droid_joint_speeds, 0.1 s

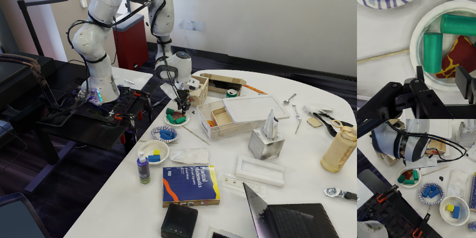R joints 12 32 2 -147 -7 179 -29, 392 118 96, -2 1 -100, -76 65 2, 41. Camera 733 -928 984, -25 72 -65, 95 33 0

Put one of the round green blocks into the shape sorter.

[0.01, 0.04, 0.00, 0.01, 0.02, 0.05, 0.02, 0.52]
